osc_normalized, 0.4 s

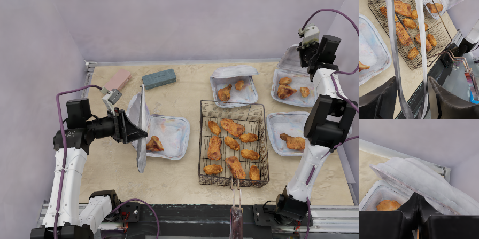R 618 -449 181, 91 6 -41, 20 -93 30, 0. L 208 175 272, 41 -84 -36, -54 -54 64, 39. Camera -157 3 986, 50 6 -87, 3 -100 -5

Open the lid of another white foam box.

[0.247, -0.087, -0.026, 0.042, -0.046, 0.023, 1.00, 0.058, -0.240, -0.029, -0.146, -0.182, -0.172, 0.34]
